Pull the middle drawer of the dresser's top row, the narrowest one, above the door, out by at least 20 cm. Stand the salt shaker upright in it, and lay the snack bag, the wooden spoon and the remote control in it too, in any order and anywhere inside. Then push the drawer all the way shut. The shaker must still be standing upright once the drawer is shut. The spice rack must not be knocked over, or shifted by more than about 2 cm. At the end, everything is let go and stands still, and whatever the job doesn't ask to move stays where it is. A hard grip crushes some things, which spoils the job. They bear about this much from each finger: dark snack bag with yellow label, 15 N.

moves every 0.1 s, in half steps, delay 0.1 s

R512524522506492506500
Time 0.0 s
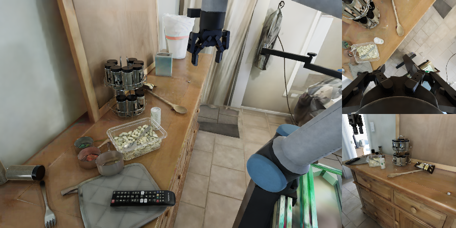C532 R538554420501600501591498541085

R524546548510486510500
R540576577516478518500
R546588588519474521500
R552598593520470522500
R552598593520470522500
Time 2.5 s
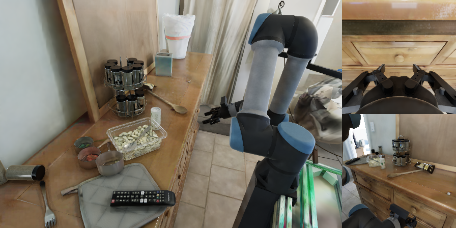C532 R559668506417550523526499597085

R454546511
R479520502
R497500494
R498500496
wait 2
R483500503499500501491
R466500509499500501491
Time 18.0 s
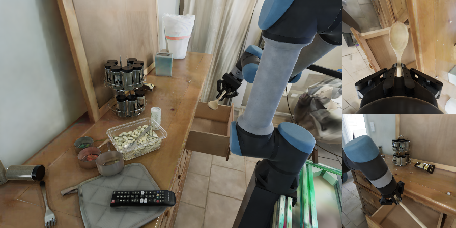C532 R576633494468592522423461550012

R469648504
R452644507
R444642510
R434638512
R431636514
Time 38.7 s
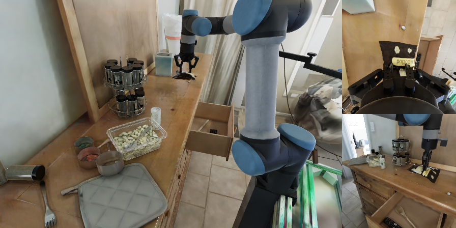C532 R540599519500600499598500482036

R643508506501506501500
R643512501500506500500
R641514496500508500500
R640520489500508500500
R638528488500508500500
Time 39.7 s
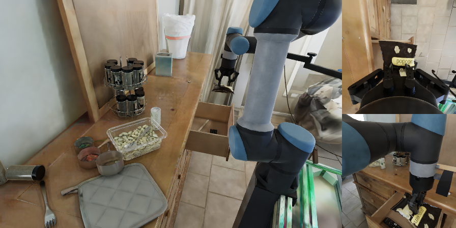C532 R587622518500600500597500474036

R487648502
R489650500
R489652500
R493652499
R493650499
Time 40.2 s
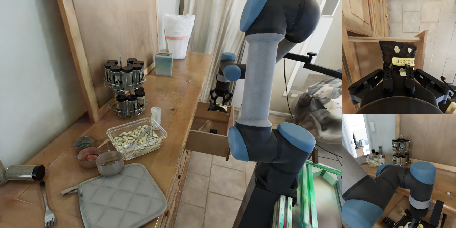C532 R585654519500600501597500474036

R496634496
R496618496
R496582496
R496558496
R496528496
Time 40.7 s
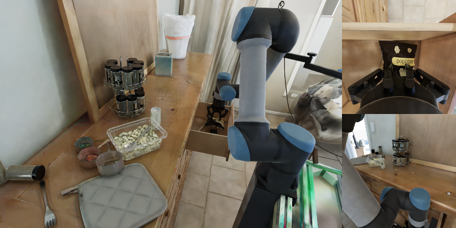C532 R585677518500600500597500474036

R497516497
R496506499
R496506499
R496506499
R497506497
R499504499
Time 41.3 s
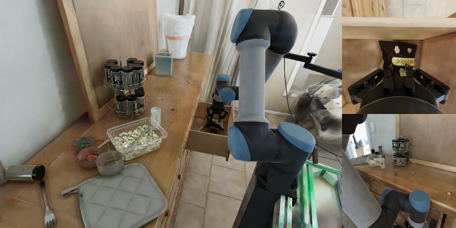C532 R585678518500600500597500474036

hold
hold
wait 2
R499500501500502500519
R499500501500502500519
R500496500500502500519
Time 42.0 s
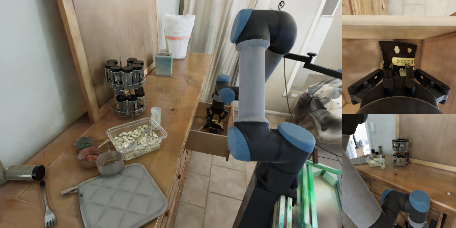C532 R585679518500600500596500474048

R499494499500500500507
R499456499
R500418500
R499372501
R496356502
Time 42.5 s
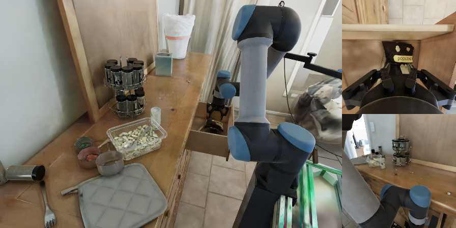C532 R585667518500600499597500474055

R492344500
R490342496
R480348478504500498500
R472352463508500497500
R459368436514500497500
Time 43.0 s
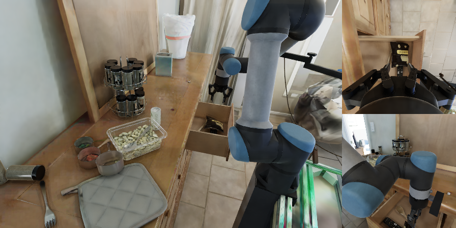C532 R581634515500600501597500474055

R454378421517500497500
R444392405517500497500
R441396402517500494500
R432410397517500494500
R427420394518500495500
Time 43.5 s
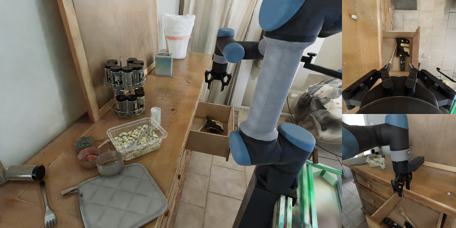C532 R568609495504599514597500474055

R415438392518500495506
R408448391518500495506
R401464392517500494507
R397472394515500495500
R396480395515500495500
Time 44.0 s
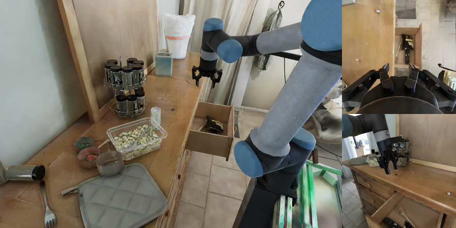C532 R547598472507596528597500475062

R394482394517500497500
R396482395518500495500
R394480397518500495500
R394480397517500494500
R393480398517500497500
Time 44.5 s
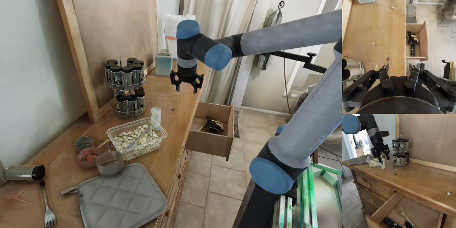C532 R522594448510591540597500476062

R390496404515500495505
R387510409517500497505
R395538428508500497506
R404556444
R444544475
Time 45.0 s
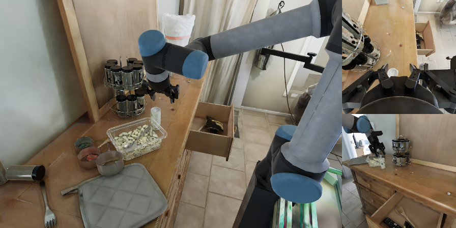C532 R498599429512587548597500476068

R476518491
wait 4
R501508501
R501520501
R501530501501500501494
R501534501500500500494
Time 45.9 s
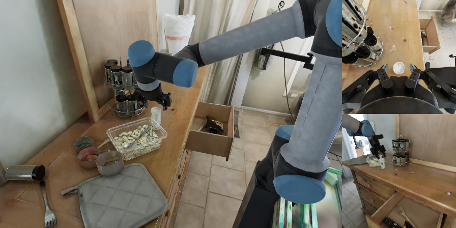C532 R495603428512587548597500476068

R503536500501500499488
R501538499500500497493
R501526499501500499488
R501516499499500499494
R503506497499500499476
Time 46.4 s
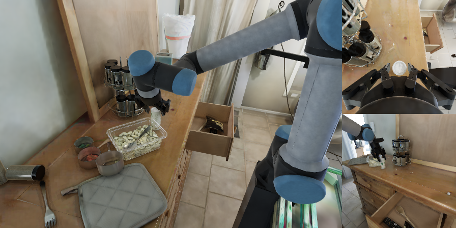C532 R495608428512586549597501476051

R503504497499500499480
R501500499500500500481
R501498499500500500494
R503472503500500500485
R507448507500500500485
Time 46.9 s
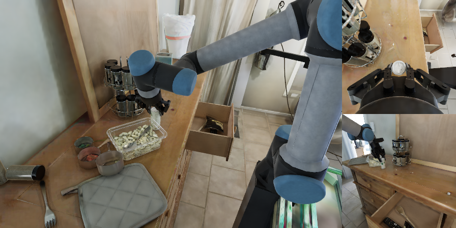C532 R495608428512587549597500476037

R529422519500500500472
R550416528500500500472
R565424534500500500463
R564438531500500500463
R541468517499500499463
